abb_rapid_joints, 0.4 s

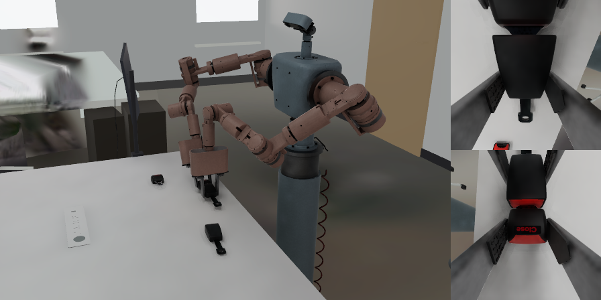R joints -15 71 -3 -82 92 55 -31, 399 -82 34, 0 49 -87, 100 0 -1, 51. L joints -138 -114 165 -64 -41 100 11, 399 2 26, 0 2 -100, -100 0 0, 49. Camera 943 1679 850, -32 -88 -34, -94 34 0
T_ROB_R: MoveAbsJ [-15.1,70.8,-2.9,-82.3,91.9,54.9,-31.1], vmax, fine, tool0;
T_ROB_R: g_MoveTo 50.7;
T_ROB_L: MoveAbsJ [-138.5,-114.4,165.2,-64.3,-41.3,99.8,10.8], vmax, fine, tool0;
T_ROB_L: g_MoveTo 48.8;

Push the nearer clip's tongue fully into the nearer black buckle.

T_ROB_R: MoveAbsJ [-16.6,70.7,-3.2,-81.5,91.3,53.6,-32.0], vmax, fine, tool0;
T_ROB_R: g_MoveTo 16.5;
T_ROB_L: MoveAbsJ [-137.4,-114.2,165.5,-63.3,-40.4,98.3,11.3], vmax, fine, tool0;
T_ROB_L: g_MoveTo 12.2;
